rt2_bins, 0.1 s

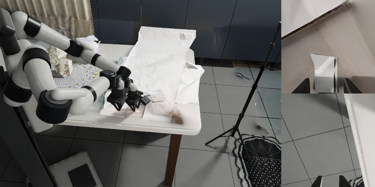R 324 -216 175, 0 0 -100, 77 63 0, 14. L 461 -124 17, 6 -17 -98, -95 -33 0, 29. Camera 23 -939 985, 37 64 -68, 87 -50 0

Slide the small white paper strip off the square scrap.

0 128 128 128 128 128 128 219 128 129 131 128 128 128 171
